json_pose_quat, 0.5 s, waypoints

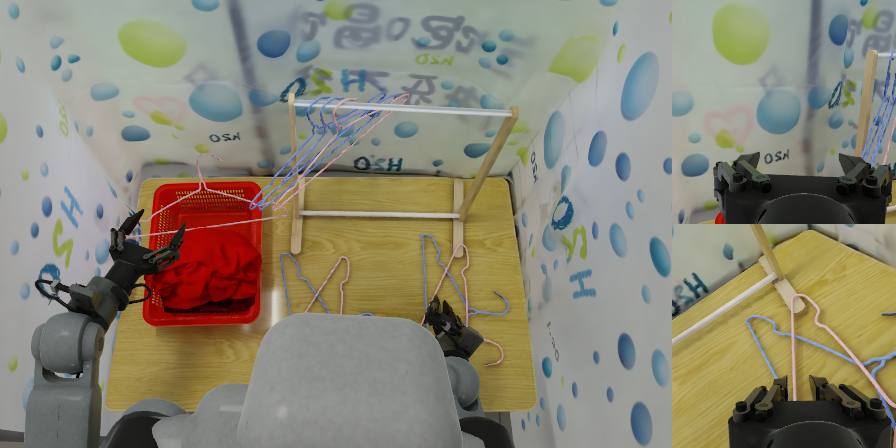R 364 -258 44, 72 -4 -70, -37 -86 -34, 26. L 409 321 367, 92 -27 -29, -27 -96 3, 89. Camera 12 -29 1352, 38 2 -93, 5 -100 0
{"right": {"position": [0.364, -0.258, 0.044], "rotation": [0.086, -0.887, 0.248, -0.380], "gripper": 0.026}, "left": {"position": [0.409, 0.321, 0.367], "rotation": [0.094, 0.797, -0.103, 0.588], "gripper": 0.089}}

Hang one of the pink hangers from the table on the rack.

{"right": {"position": [0.379, -0.256, 0.028], "rotation": [0.088, -0.887, 0.254, -0.376]}}
